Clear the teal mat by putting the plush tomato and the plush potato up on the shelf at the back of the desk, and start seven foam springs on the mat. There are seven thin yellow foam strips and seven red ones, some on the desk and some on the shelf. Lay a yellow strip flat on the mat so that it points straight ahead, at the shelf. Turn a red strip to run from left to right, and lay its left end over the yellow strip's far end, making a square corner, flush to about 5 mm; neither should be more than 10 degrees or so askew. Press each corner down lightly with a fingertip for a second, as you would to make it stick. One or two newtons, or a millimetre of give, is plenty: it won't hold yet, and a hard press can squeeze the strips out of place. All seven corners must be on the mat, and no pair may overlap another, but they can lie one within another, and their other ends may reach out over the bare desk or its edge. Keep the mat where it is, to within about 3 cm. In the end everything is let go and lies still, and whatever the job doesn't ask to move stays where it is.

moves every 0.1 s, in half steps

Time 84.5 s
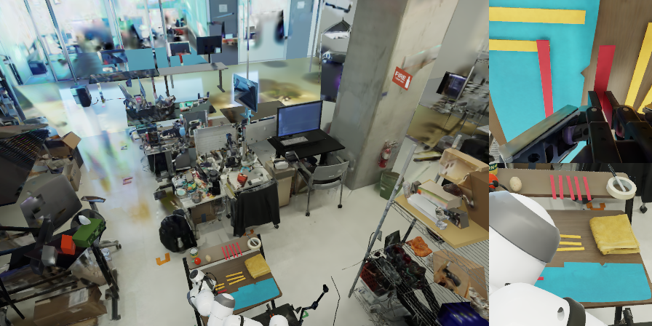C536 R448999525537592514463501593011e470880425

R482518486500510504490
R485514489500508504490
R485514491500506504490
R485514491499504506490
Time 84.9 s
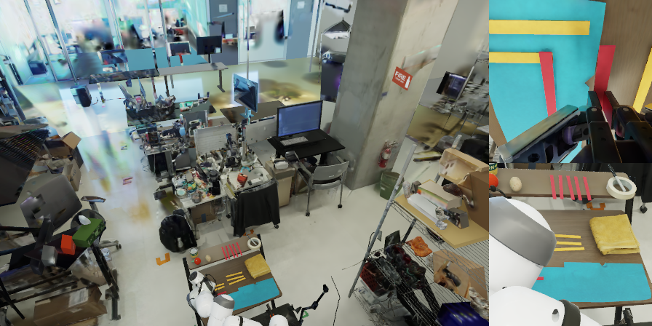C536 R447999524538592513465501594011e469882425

R485514491499504506490
R485512493501504506490
R486508497501504506490
R486502499501504506490
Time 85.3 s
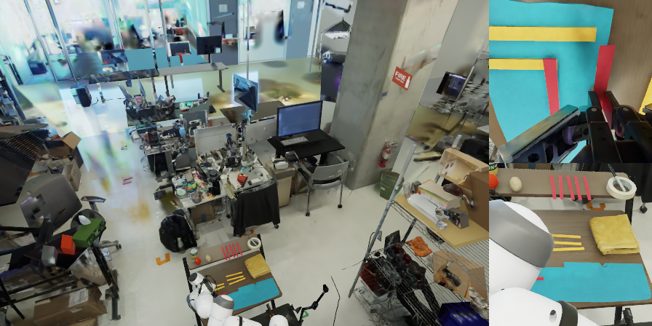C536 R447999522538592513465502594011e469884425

R486500501501504506490
R484498502501504506490
R486496501501504506490
R486496501501504506490
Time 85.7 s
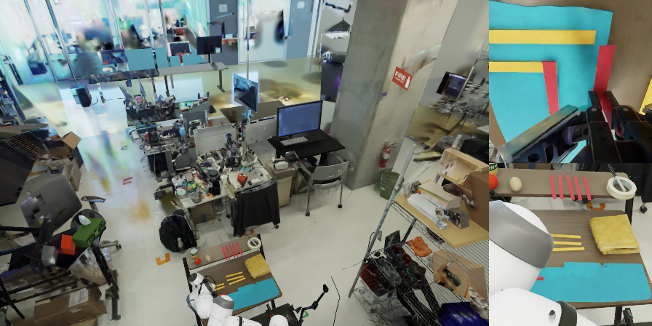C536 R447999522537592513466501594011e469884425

R488496501501504506490
R492496501
R496496502
R500496502
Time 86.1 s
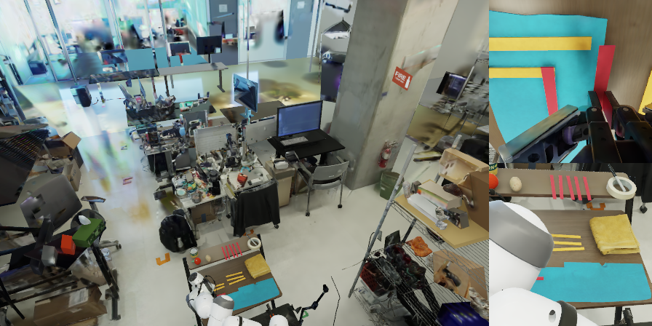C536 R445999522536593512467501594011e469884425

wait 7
R503502490
R506506483
R508508479
R509510475500498500490
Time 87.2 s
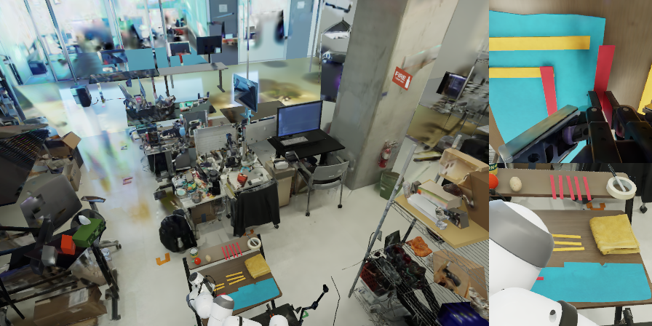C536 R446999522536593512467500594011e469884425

R507512473
R507514471
R507514473
R506510479
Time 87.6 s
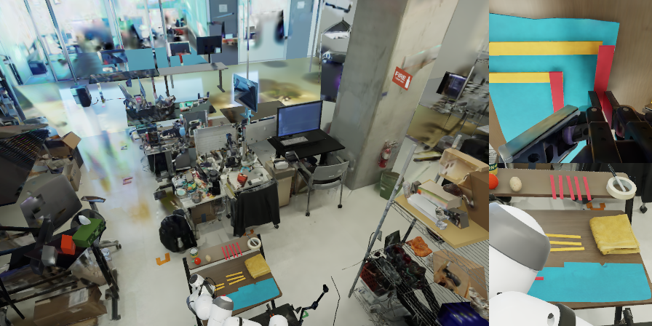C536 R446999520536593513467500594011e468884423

R507506485
R505502487
R503502490
R503502490
R503502490
